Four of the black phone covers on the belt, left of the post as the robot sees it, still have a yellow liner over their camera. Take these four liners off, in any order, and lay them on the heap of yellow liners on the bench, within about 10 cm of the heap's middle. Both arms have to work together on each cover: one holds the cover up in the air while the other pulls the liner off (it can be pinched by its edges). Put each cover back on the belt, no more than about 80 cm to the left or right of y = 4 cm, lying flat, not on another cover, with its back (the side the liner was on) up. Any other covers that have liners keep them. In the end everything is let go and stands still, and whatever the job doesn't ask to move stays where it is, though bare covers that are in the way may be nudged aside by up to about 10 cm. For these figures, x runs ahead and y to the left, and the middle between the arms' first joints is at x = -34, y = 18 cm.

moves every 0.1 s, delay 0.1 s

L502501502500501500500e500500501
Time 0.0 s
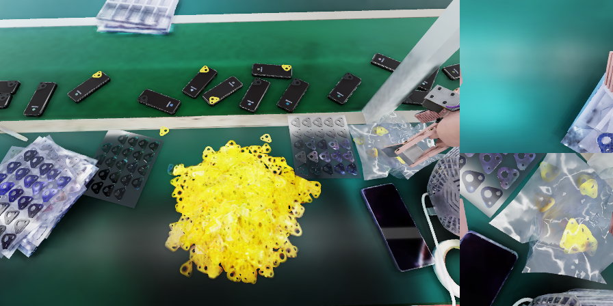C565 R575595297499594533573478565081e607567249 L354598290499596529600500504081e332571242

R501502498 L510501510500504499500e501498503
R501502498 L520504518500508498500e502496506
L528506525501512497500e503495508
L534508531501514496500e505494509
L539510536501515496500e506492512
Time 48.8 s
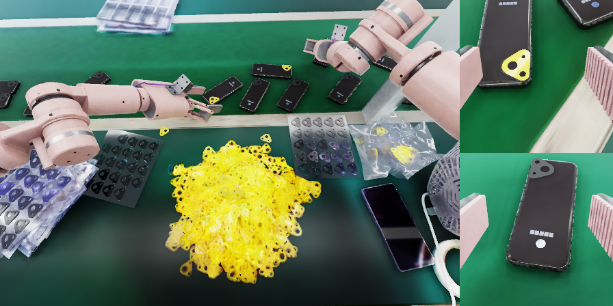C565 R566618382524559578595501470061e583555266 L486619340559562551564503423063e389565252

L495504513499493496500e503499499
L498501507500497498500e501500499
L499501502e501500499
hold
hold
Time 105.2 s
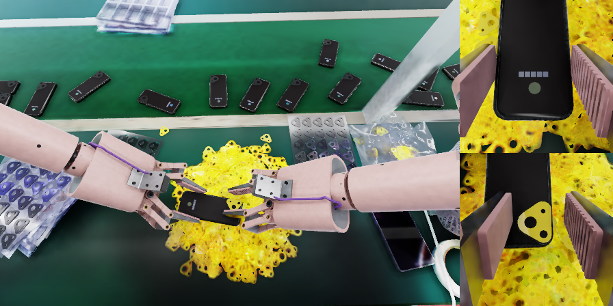C565 R497605269436576513520501598032e615536259 L484607268563577490481502402046e384574244

R500500500500500500495
R500500500500500500495
R500500500500500500495
R500500500500500500495
R500500500500500500495
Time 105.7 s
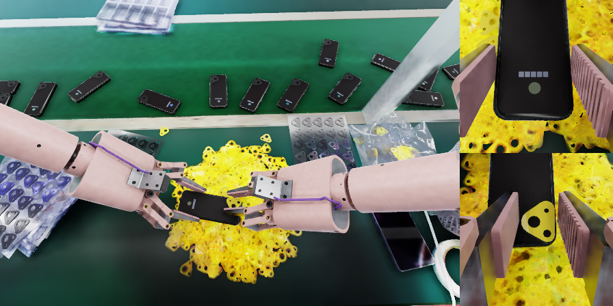C565 R497605269436576513520501598024e615536259 L483607268563577490481502402046e384574244

R500500500500500500495
R500500500500500500495
R500500500500500500495
R500500500500500500495
R500500501500500500495
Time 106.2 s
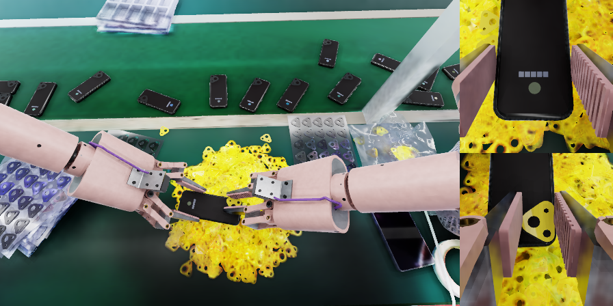C565 R497605269436576513520501598020e615536259 L483607268563577490481502402046e384574244

R500494500500500500507
R501488499
R500485499
R500485500
R500490501
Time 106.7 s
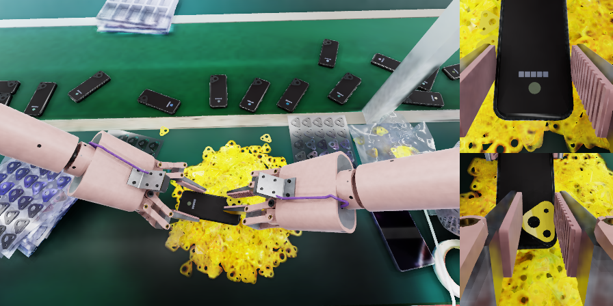C565 R497601268436576512520501598020e616534260 L483607268563577490481502402046e384574244

R500496501
hold
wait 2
L498503515500494500490e498501500
L491509556499480500490e494500502
L474515604498463501490e491497506
